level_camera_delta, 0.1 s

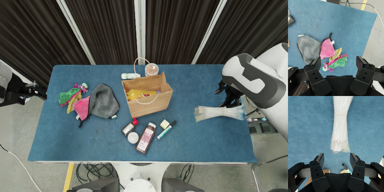R 340 687 279, -21 98 -4, 12 -1 -99, 54. L -418 539 220, 0 100 0, -97 0 -23, 72. Camera 885, -2 92 39, 100 2 0

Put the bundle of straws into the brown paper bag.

R536517504499499518499 L500500500500500500501
